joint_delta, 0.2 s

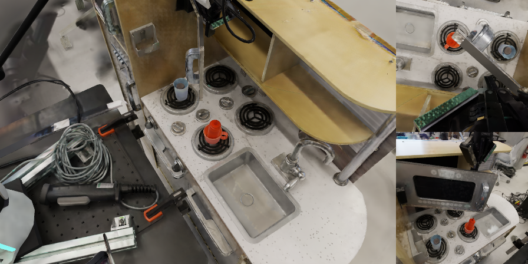R joints 11 13 -1 -115 1 125 -5, 569 106 395, -7 1 -100, -25 97 3, 0. Camera 266 -373 883, 26 46 -85, 87 -50 0

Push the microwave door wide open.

R516448515426472526459501
